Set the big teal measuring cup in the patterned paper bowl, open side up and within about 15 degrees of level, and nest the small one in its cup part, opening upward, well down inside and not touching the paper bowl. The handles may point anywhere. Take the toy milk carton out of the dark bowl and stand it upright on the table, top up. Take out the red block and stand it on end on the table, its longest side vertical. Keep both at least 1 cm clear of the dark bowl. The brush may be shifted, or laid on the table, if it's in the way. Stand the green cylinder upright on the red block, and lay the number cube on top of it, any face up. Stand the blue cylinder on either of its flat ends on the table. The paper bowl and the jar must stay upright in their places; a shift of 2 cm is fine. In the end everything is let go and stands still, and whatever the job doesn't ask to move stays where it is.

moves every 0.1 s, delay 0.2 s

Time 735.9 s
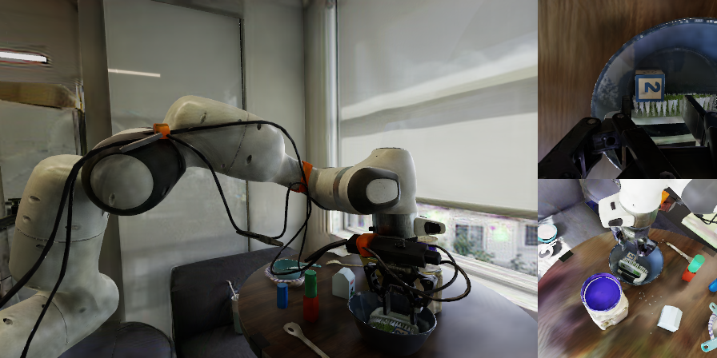C504 R568585383505600495432507573050e450501353

hold
R498503499498499498500
R497506499495498495500
R497513499494498494500
R497516500495498494500
R497517499497499495500
R499515498498499496500
R500510497499499496500
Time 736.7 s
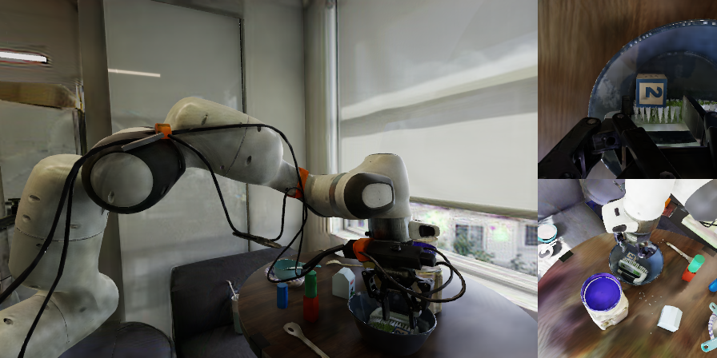C504 R567589383507599490431512571050e450501353

R500508497499499497500
R501508499499499497500
R501509499500499497500
R502511500500499497500
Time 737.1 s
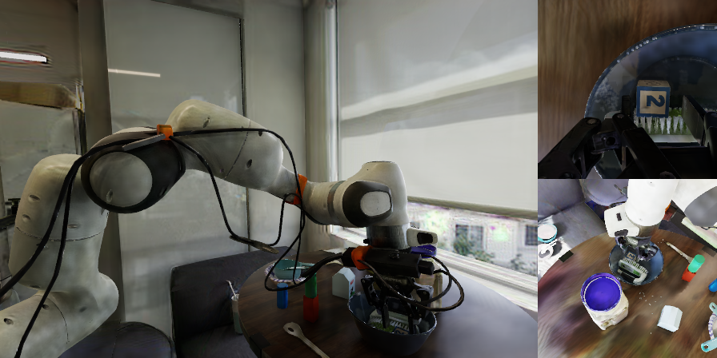C504 R567592382508599489431514571050e450501353

R502509500
R502507501
R502505502
R502504502
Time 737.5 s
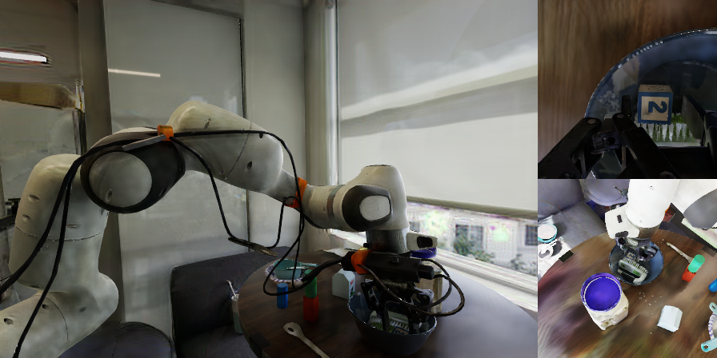C504 R567593381508599488430514570050e450501353

R501503502
hold
hold
R499498499
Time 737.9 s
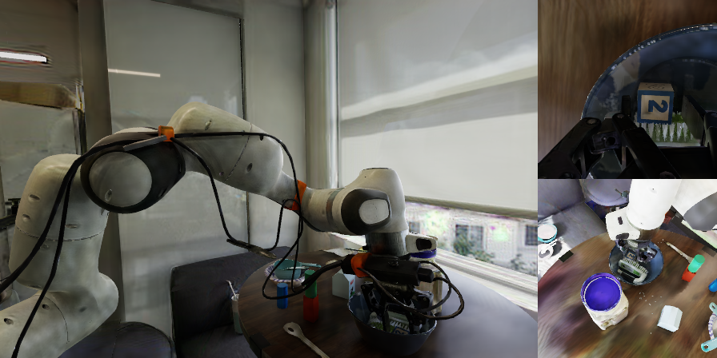C504 R568595382510599489430515570050e450501353

R499498499
R499498499500501500460
R499499499500501500460
R499499500500500500460
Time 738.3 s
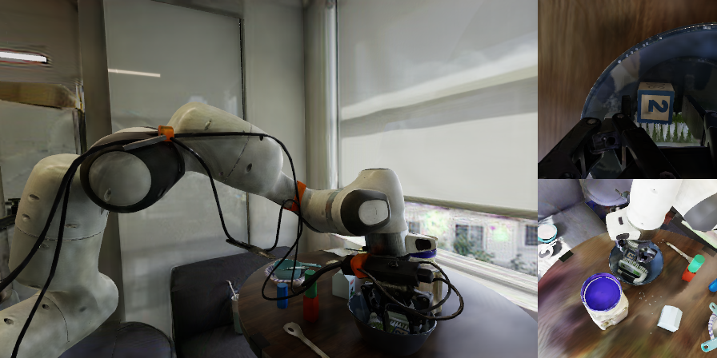C504 R568594382511599489430515570046e450501353

R499500500500500500464
R499500500500500500469
R500500500500500500469
R500500500500500500469
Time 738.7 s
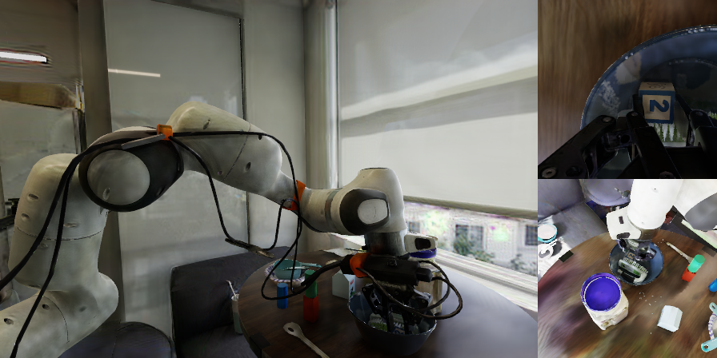C504 R568594382511599489431516570031e449500353

hold
hold
hold
hold
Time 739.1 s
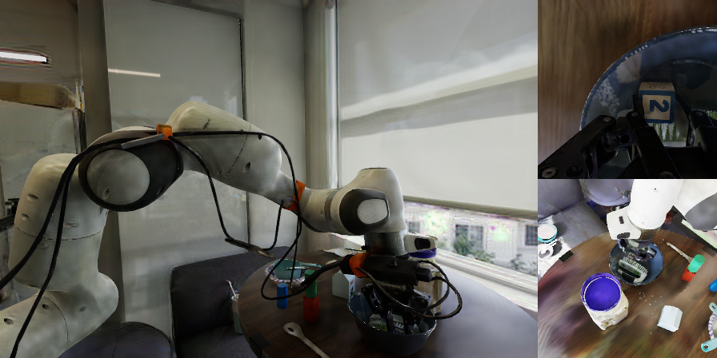C504 R568594382511599489431516570031e449500354

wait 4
R497488500
R493476500
R485457503
R476442506
R464435515500500503490
R457434523500499505490
R452439530499498505490
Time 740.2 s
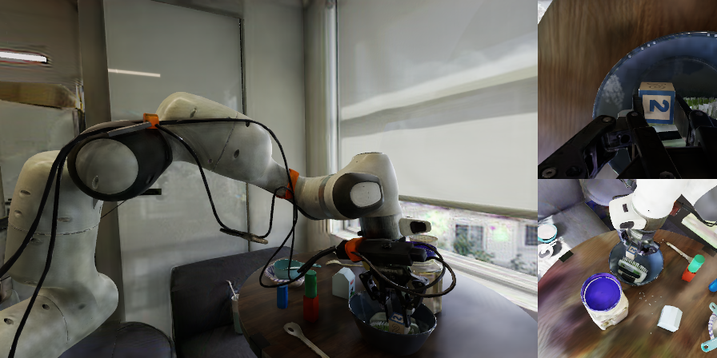C504 R565581382513598487433519572031e442496356

R450445534499498506490
R452458534500498506490
R455468532500499505490
R458476530501500505490
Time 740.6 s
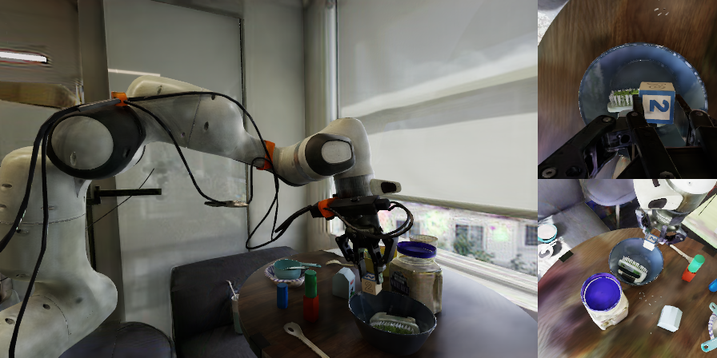C504 R551563390512598484432520570031e431491360

R458487530501500505490
R456494530501500505490
R455498529500501505490
R464500522500501505490
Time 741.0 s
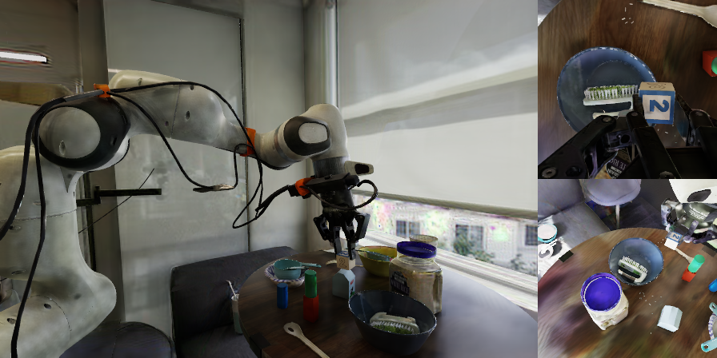C504 R542557398511598483431519570031e424490363

R468504519500501504490
R472508517501500504490
R474511516501500504490
R477511515501500504490
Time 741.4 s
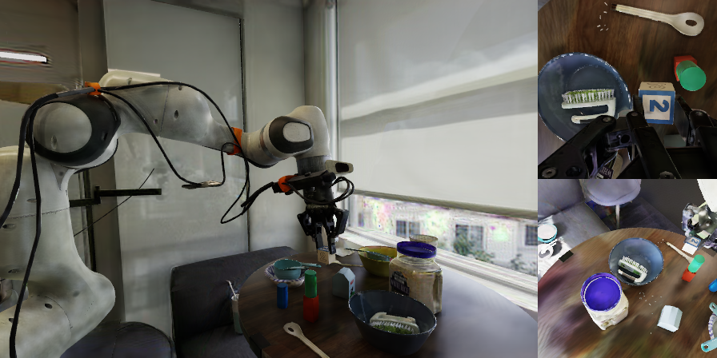C504 R533556404509598482431520570031e418489365

R480509514501500504490
R485509512502500503490
R489509510502500503490
R492510508502500502490
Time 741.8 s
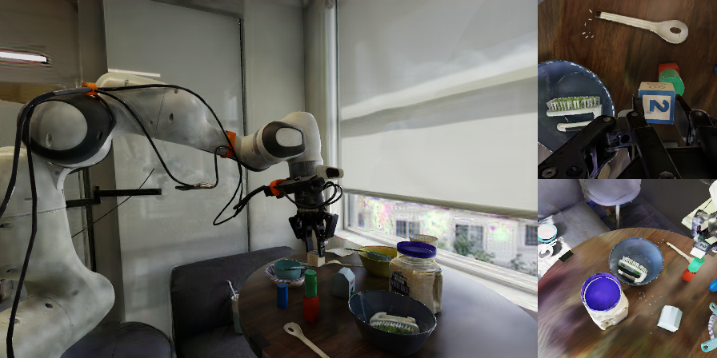C504 R527559407507598481431519570031e415488366

R495511508502500502490
R495511509503500501490
R496509509503499501490
R496506509503499501490
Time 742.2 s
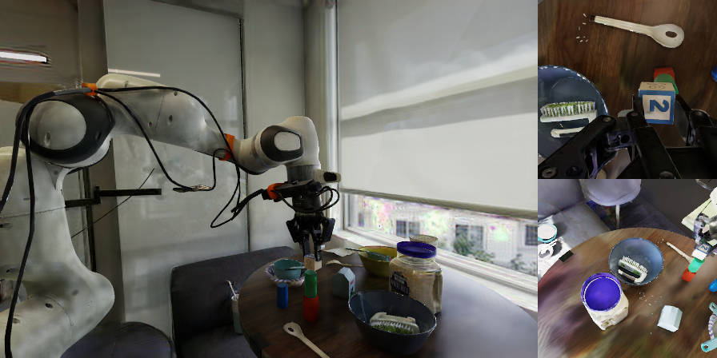C504 R526562407507598480431519570031e415488366

R496503509502499502490
R496501509502499502490
R496501509503500502490
R497501507
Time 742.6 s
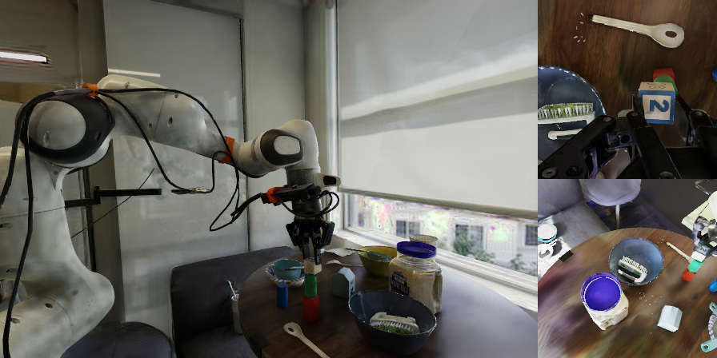C504 R526564407507598480431519570031e415488366

R499500504
hold
hold
hold
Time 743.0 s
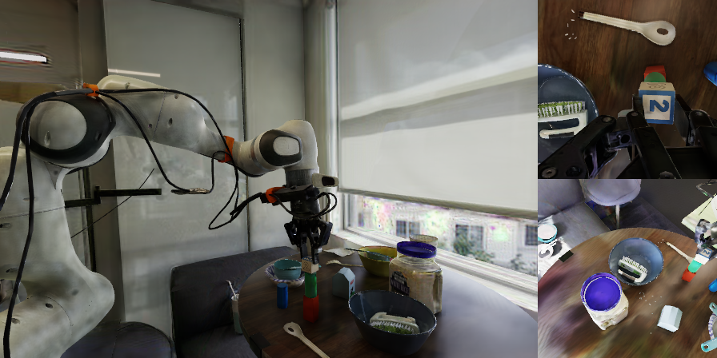C504 R525564409506598482431517571031e414488366

hold
hold
hold
hold
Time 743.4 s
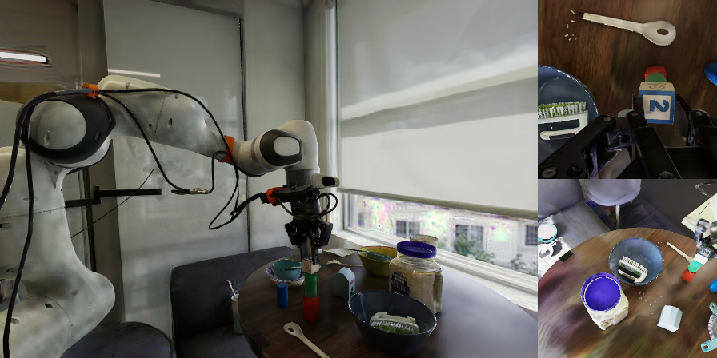C504 R525564409506598483432516571031e415488366

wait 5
R500503500499499501490
R500505500
R500505499
R500503499
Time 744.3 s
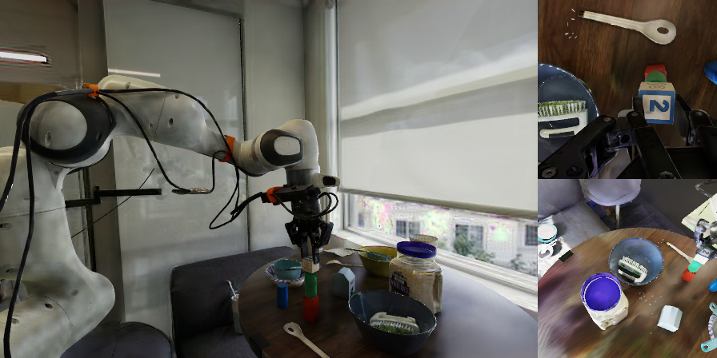C504 R525564410505598483431516570031e415488366

R500501498
hold
hold
hold
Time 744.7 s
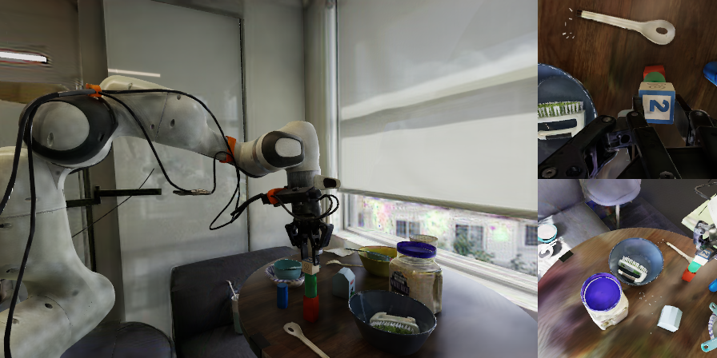C504 R525565410505598483431515570031e416488366

R500500498499500500525
R500500498499500500525
R500499499499500500525
R500499499499500500516
R501499499499500500507
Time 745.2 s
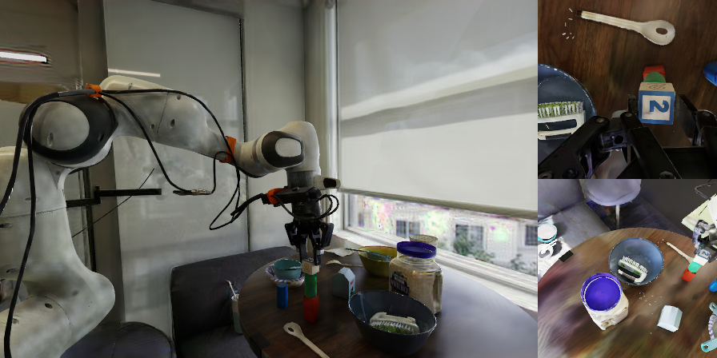C504 R525565410504598483431515570045e416488366

R501498499
R501486499
R501474500
R501459501
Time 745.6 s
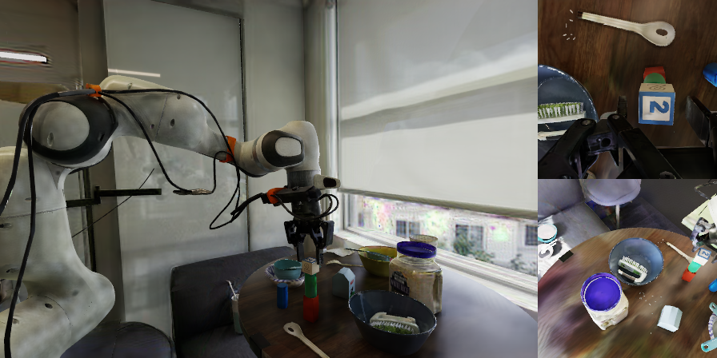C504 R525564409504598482431516570056e416488366

R501450501
R501456501
R501466501
R501482501
